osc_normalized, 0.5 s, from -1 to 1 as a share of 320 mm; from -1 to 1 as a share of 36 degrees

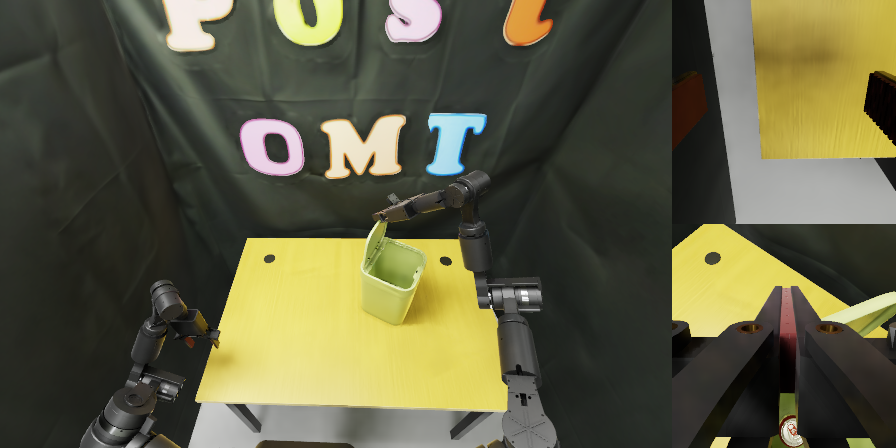R 675 -159 489, 54 44 -71, 62 -78 -1, 0. L 369 459 127, -2 -2 -100, -1 -100 2, 86. Camera -84 -62 1216, 70 4 -71, 3 -100 -3

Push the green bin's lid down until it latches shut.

[-0.012, -0.027, -0.068, -0.038, 0.043, 0.004, 1.00, 0.000, 0.000, 0.000, 0.000, 0.000, 0.000, -1.00]
